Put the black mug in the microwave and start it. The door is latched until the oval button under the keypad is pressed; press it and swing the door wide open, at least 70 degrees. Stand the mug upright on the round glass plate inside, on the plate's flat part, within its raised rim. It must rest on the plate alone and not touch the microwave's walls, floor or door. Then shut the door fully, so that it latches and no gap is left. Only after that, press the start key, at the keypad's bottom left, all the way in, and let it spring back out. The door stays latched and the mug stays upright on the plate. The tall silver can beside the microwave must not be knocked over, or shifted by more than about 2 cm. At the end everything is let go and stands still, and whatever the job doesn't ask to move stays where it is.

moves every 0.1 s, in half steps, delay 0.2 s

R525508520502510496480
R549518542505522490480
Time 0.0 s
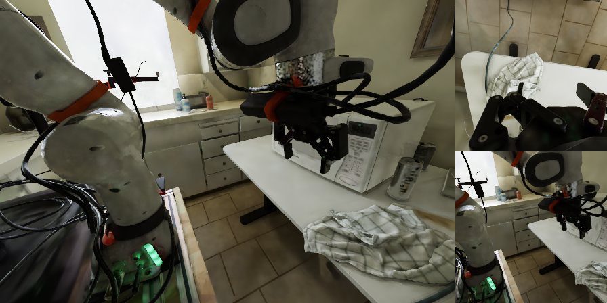C524 R540550330515599506450502587088e420441315

R587530572507538484460
R611544596509548481461
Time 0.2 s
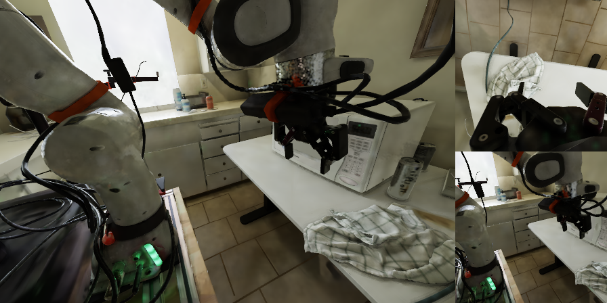C524 R544550332518598507455502589070e422440316

R628554610509548481460
R638560614509544481460
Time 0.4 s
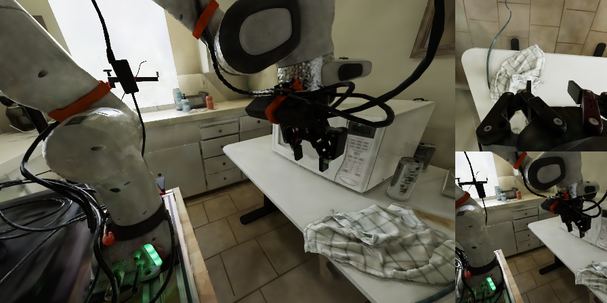C524 R550553339525597507466502594050e429439319

R646564613512532479460
R650568611512522477466
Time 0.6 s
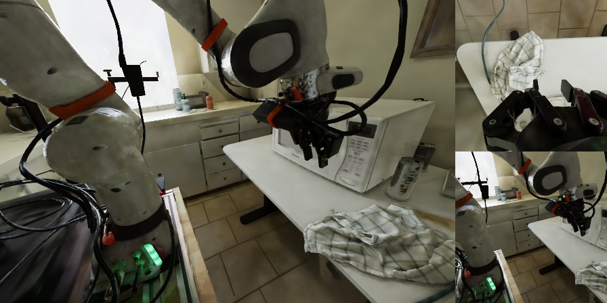C524 R557555345530595506474502596034e436438323

R651572609510508477476
R649576609510498477487
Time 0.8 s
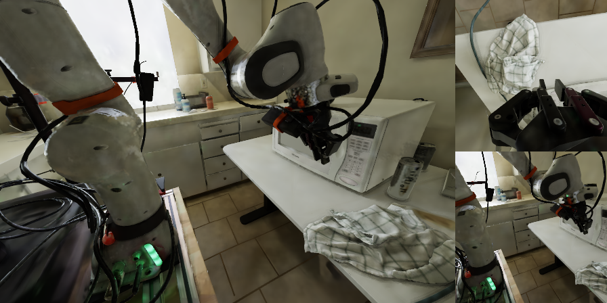C524 R569560356538592507480501598008e451439329

R649576609508490475500
R648576611508486473500
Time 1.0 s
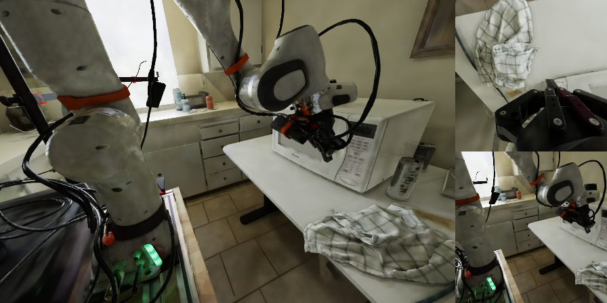C524 R578565363543590510479500598000e462442334

R635570596506484474500
R622562583504484478500
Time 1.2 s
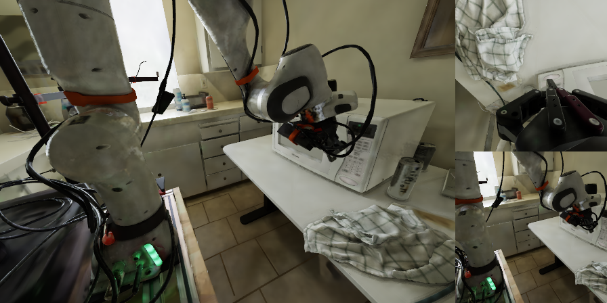C524 R587571372548587513476499597000e473446339

R591542549503490484500
R562520525501494490500
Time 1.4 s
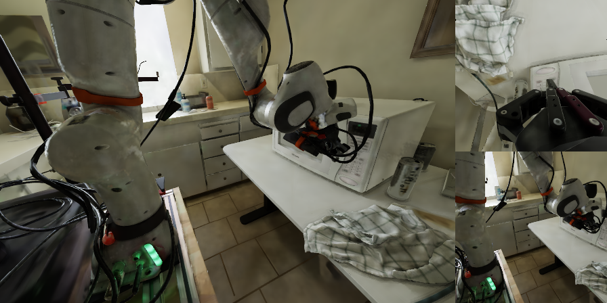C524 R594576378552584516472499596000e481451343

R539502509500496494500
R524492504
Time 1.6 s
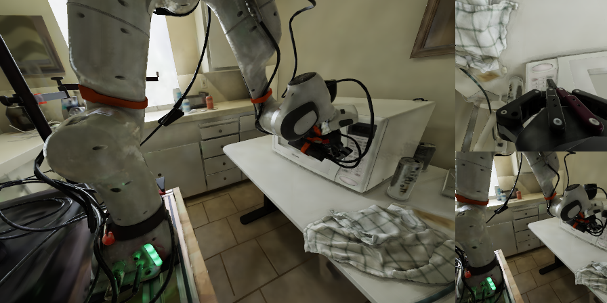C524 R597578380553583517471499596000e485454344

R518488501
R512492501
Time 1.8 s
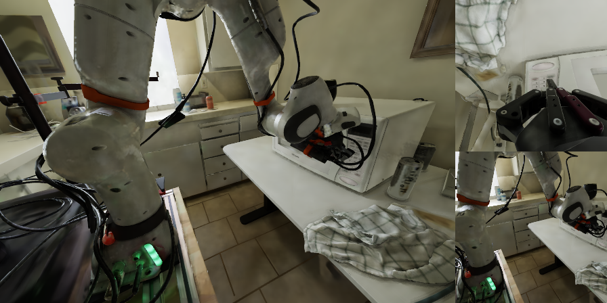C524 R598578380553583517471499596000e486455344

R510494501
R506498500
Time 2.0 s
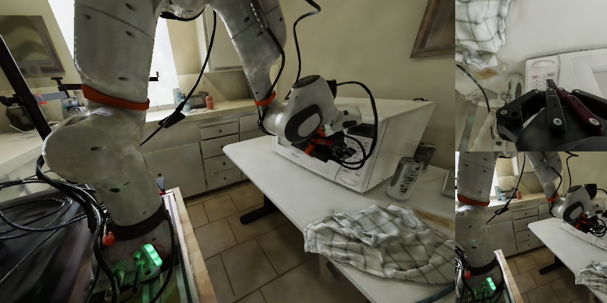C524 R599577380554583517470500595000e486455343

hold
hold
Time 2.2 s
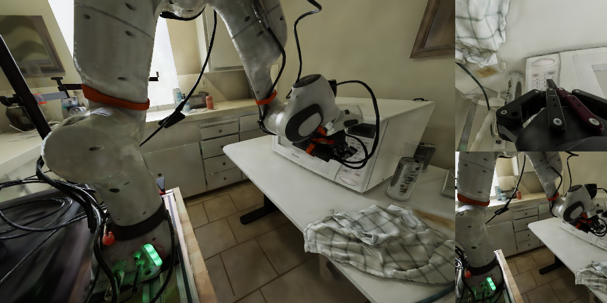C524 R600577380554582517470500595000e486455343

hold
hold
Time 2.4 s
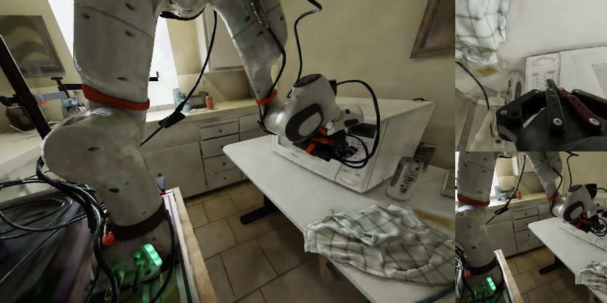C524 R600577380554582517470500595000e486455343

hold
hold
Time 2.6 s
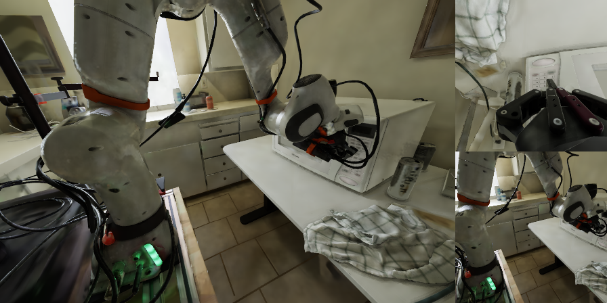C524 R600577380554582517470500595000e486455343

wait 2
R504522500492488495500
R510544499485478491500
R516576499475462486500
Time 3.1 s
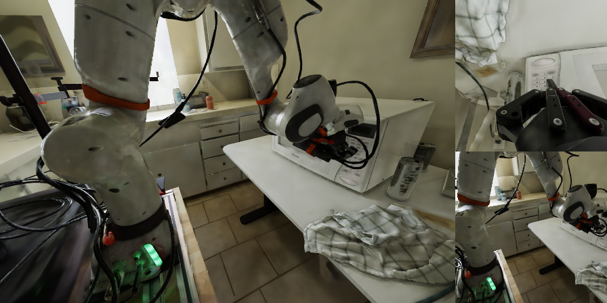C524 R600578380555582517468501595000e487456344

R522598498467452482500
R528612496461446479500
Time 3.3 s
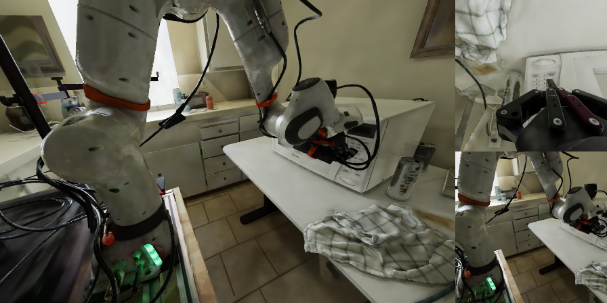C524 R600581380555581518462506592000e489458344

R530616496460444477500
R532608502462446477500
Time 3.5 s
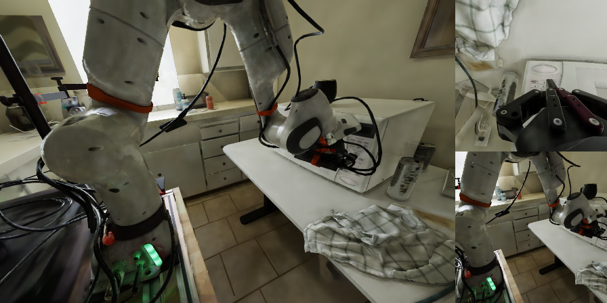C524 R602591379557580518448518584000e496464346

R533596508465448479500
R543568517473460484500
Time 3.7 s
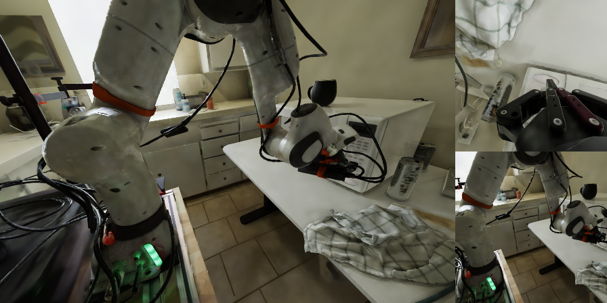C524 R603597378559579518441526577000e500469348

R555544522481470489500
R558518524489482491500
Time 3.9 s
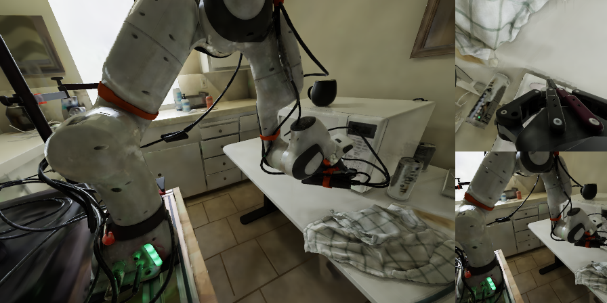C524 R605605379560578519434535566000e504476350

R556504526492488495500
R547500519494494498500
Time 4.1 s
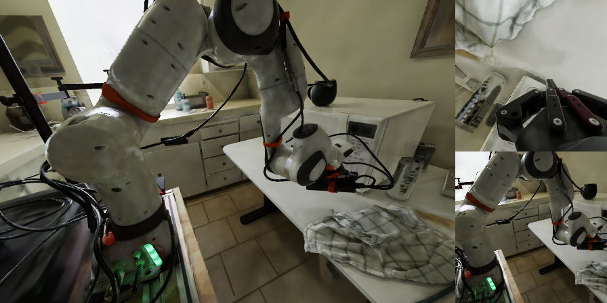C524 R609607381561577520432537563000e506479351

R539502517494496500500
R533502516496496502500
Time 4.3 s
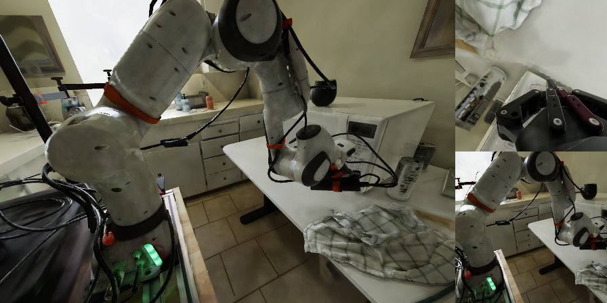C524 R612607382562576520432539562000e507481351

R529504516496496502500
R525502516
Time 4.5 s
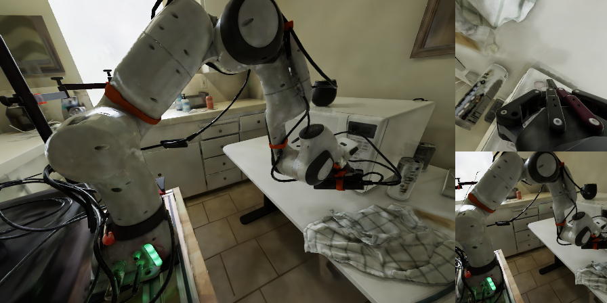C524 R614607383562576520432539562000e507482351

R519500513
R497488488
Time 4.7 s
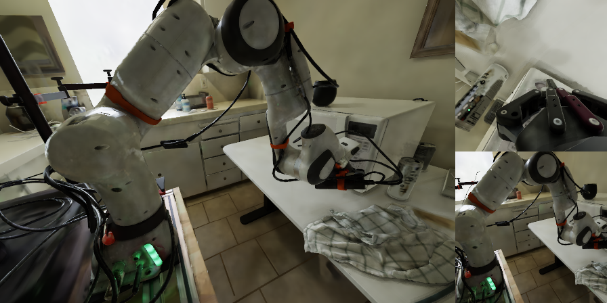C524 R616607383562576519432539562000e508483352

R479476462
R460440443502504504500
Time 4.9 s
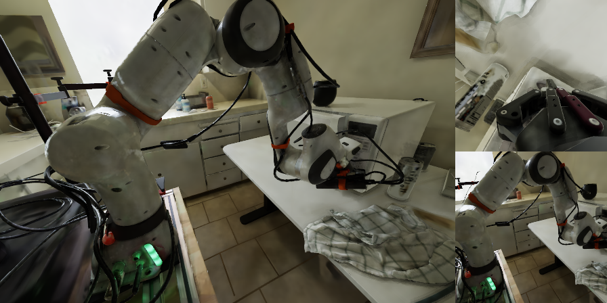C524 R616607382562576519432540562000e508483351

R445400430508512507500
R442354448515526511500
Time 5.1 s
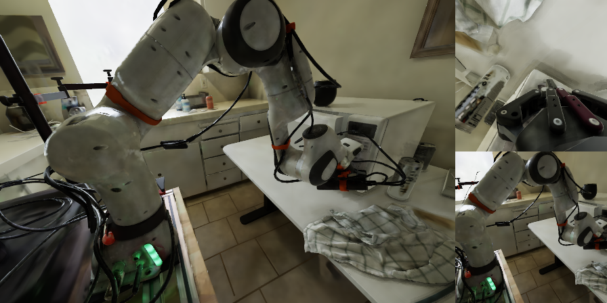C524 R615607379562576519432540562000e508482349

R438326467521538516500
R433316483522544522500
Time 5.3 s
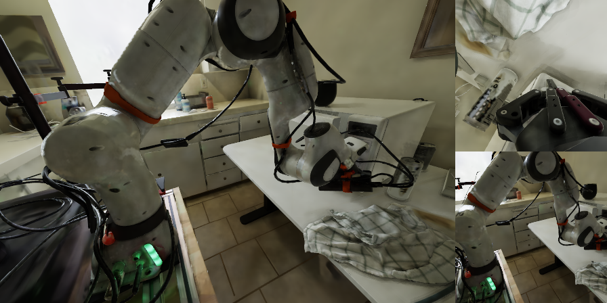C524 R615599374563575518436538566000e505476346

R430314493524550524500
R426318493526552524500
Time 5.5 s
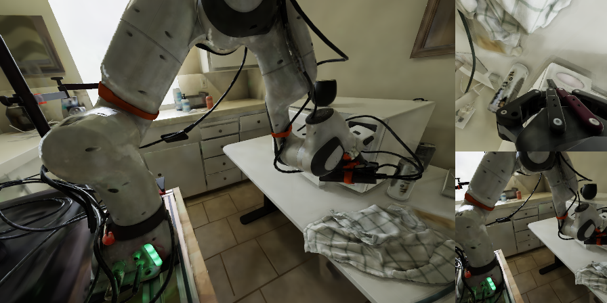C524 R614583372563576515444531576000e497464344

R426324491526554524500
R429330489528552524500
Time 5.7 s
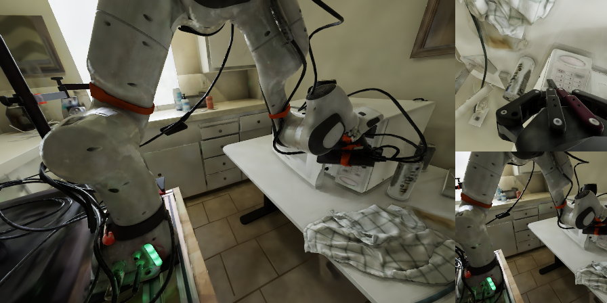C524 R612569373561578513452524584000e487456343

R431334489528552522500
R431342511527546518500
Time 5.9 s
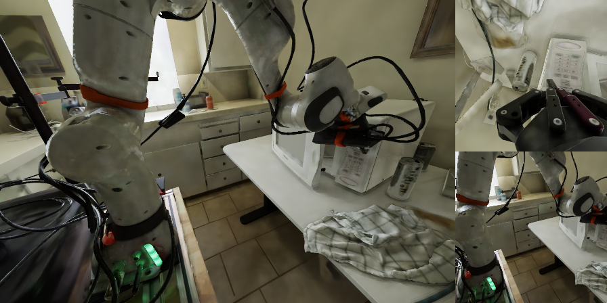C524 R610556373559580511461516591000e478450342

R430350531525540516500
R429372565521526510514
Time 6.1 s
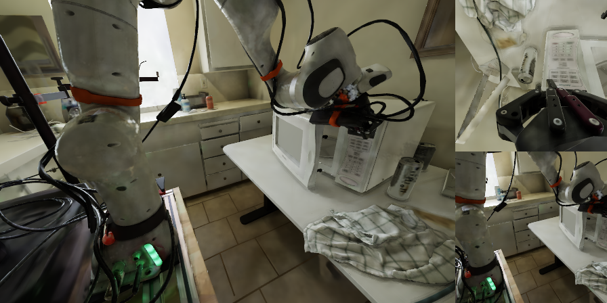C524 R608546373558581510469510594000e472446341

R433390589518514503506
R438418610512502497509
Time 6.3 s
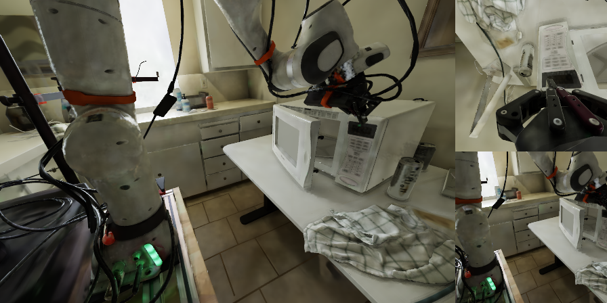C524 R604535379557581512475504597003e465443338

R441440624507494492500
R442452632505488490509
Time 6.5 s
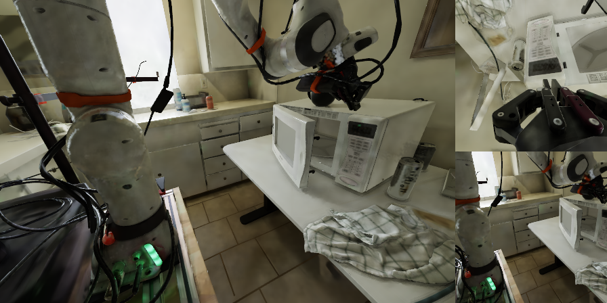C524 R599526390559579516474500596009e460441337

R446456636503486488500
R452452639505484484508
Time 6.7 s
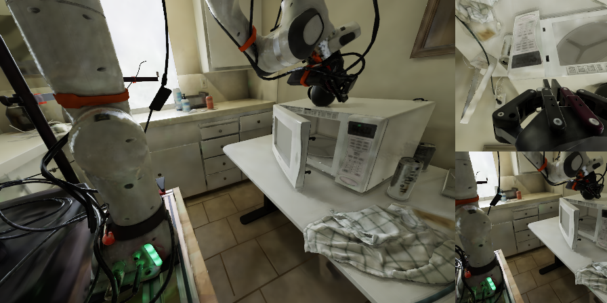C524 R596523399560578519470500596012e459441337

R456450639505484482500
R460452639505486482509
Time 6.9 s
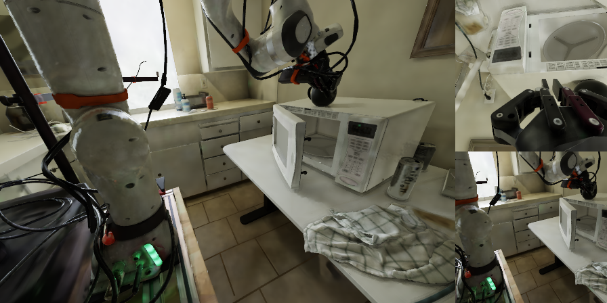C524 R592520410561576523465500594017e458441338

R466458642505488482505
R479474647508498478505
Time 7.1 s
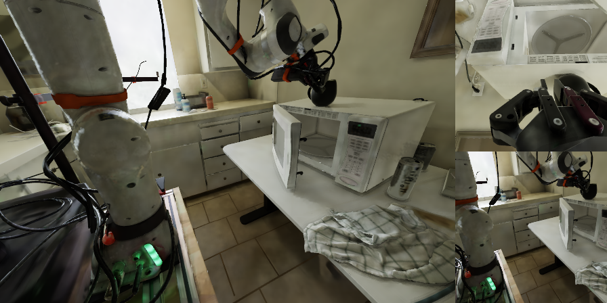C524 R587515425564571529458501591024e458441340

R491488654510508477500
R507508653512520475500
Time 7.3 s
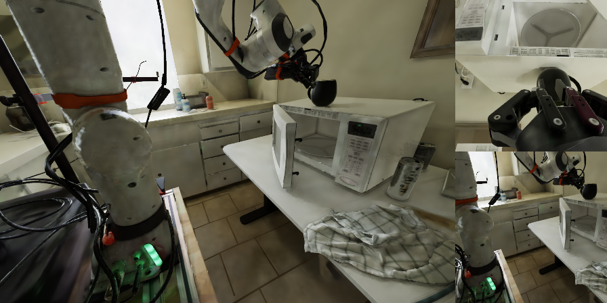C524 R585512433566569531456502590026e458441342

R518512612511522481500
R530516612512530477500
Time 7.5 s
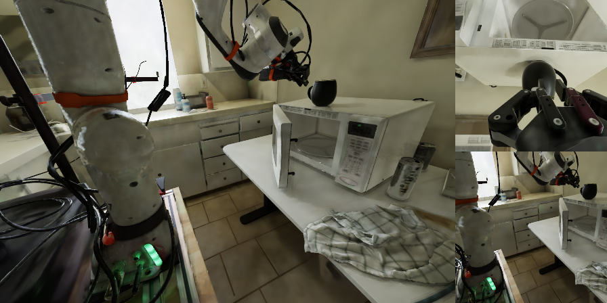C524 R582512444570564532457502590026e461443346

R537512599512532475500
R537508601512534473500
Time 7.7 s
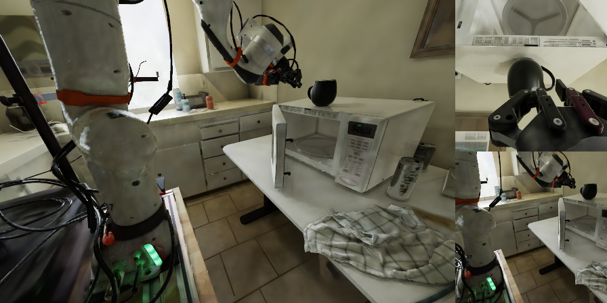C524 R582515453574561530462501592026e464445351

R533500571510526479500
R531492540507518484500
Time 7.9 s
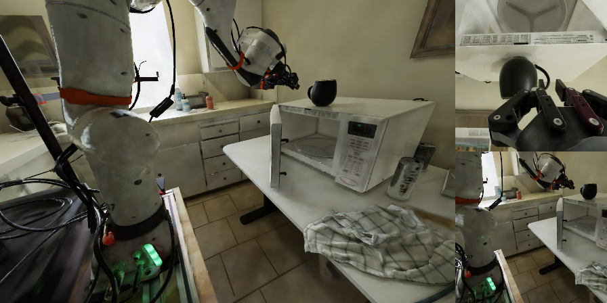C524 R583517461578557525468501595026e466448357

R529484510505510488500
R529478492505508490500
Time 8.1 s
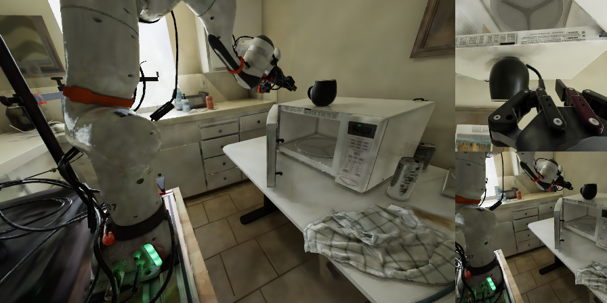C524 R583519467581554523472501596026e467450362

R523478486503508490500
R517482487503506492500
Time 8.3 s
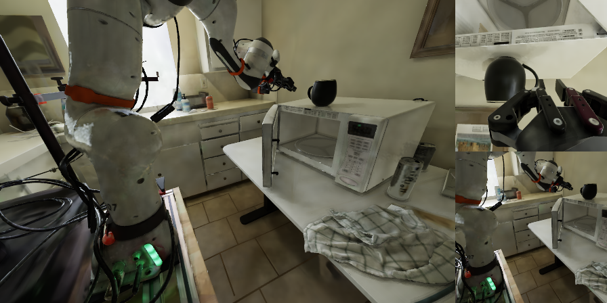C524 R585518467582553523473500596026e468451363

R511488491502506494500
R502494496
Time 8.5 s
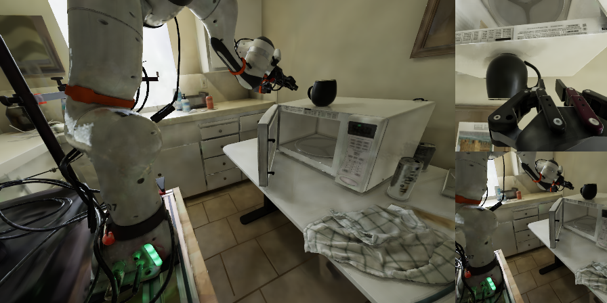C524 R586517467583552522474500597026e468451363

hold
hold
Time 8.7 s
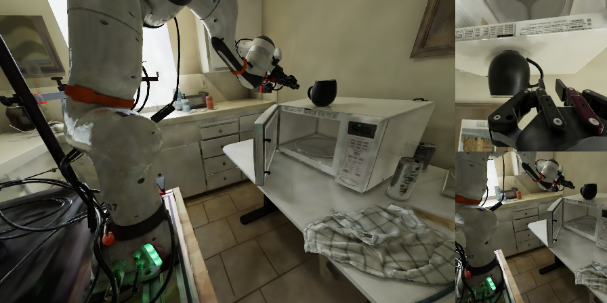C524 R587516466584550521475500597026e467451363

hold
hold
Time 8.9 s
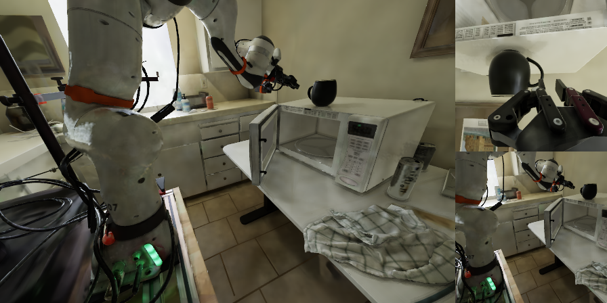C524 R587516466584550521476500597026e467451363

hold
hold
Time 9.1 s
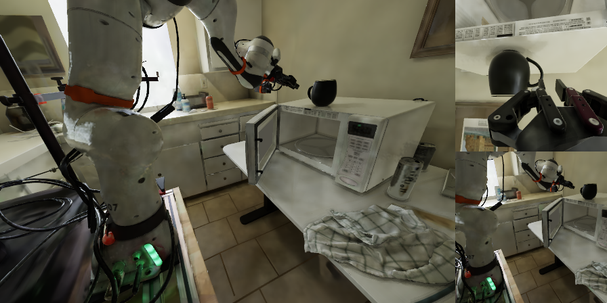C524 R587516466584550521476500597026e467451363

hold
hold
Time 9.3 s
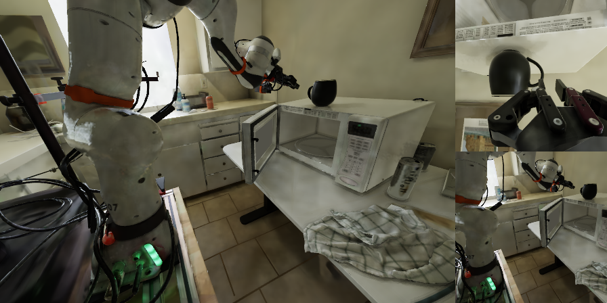C524 R587516466584550521476500597026e467451363

hold
hold
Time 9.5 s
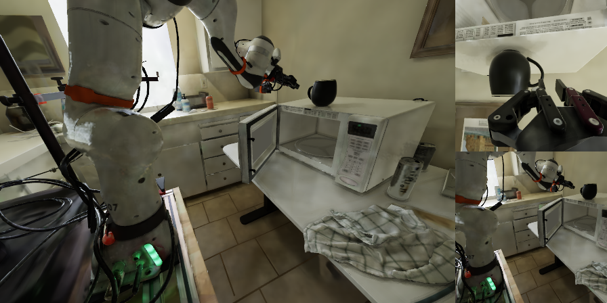C524 R587516466584550521476500597026e467451363

hold
hold
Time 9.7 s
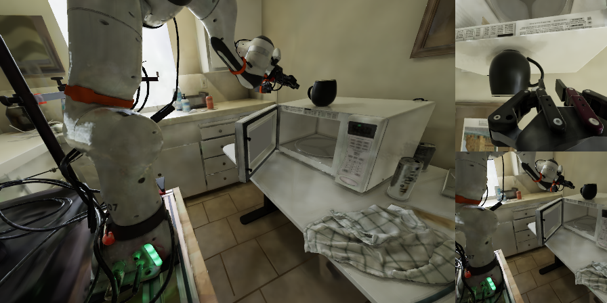C524 R587516466584550521476500597026e467451363

hold
hold
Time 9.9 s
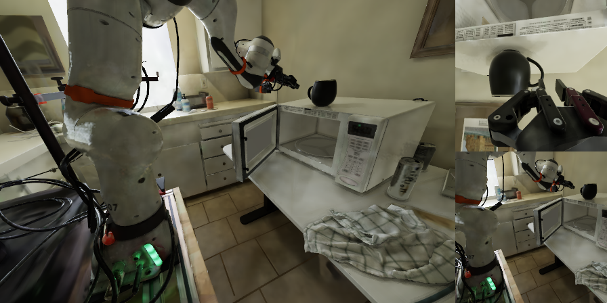C524 R587516466584550521476500597026e467451363

hold
hold
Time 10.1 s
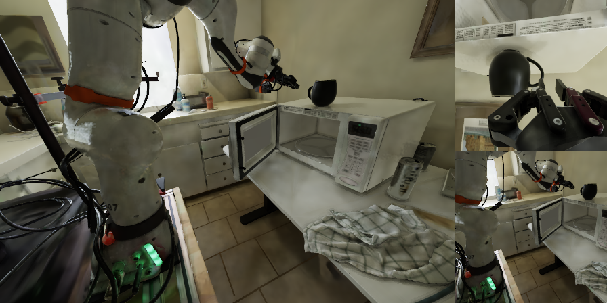C524 R587516466584550521476500597026e467451363

hold
R522512504500502500500
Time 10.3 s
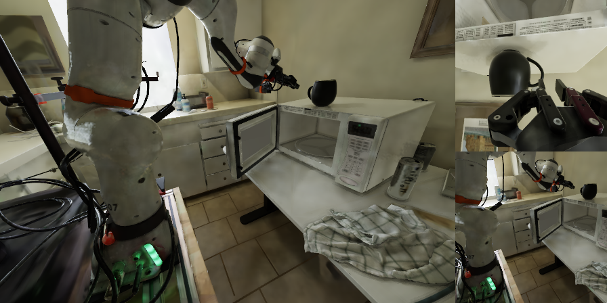C524 R587516466584550521476500597026e467451363

R544524507500504500500
R563532511500508500500
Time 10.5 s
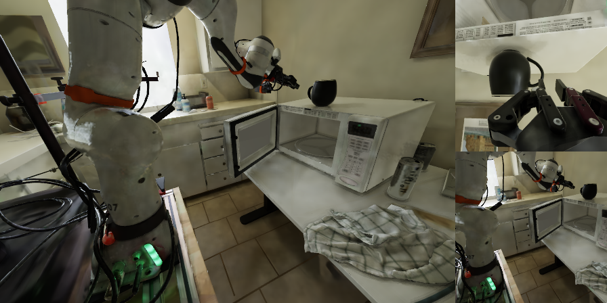C524 R587516466584550520476500597026e468452364

R575538517500508500500
R569532523502506500500
